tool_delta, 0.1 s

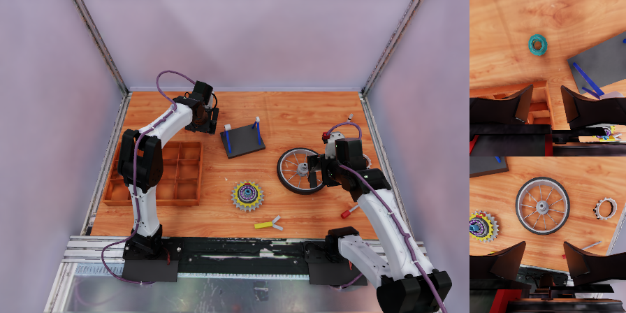R 279 786 392, -11 78 62, 99 0 17, 87. L -141 842 625, 3 87 48, 99 6 -16, 66. Camera 936, -2 86 51, 100 2 0

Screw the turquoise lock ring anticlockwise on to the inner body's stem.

R500500500500500500501 L533489517498500497499
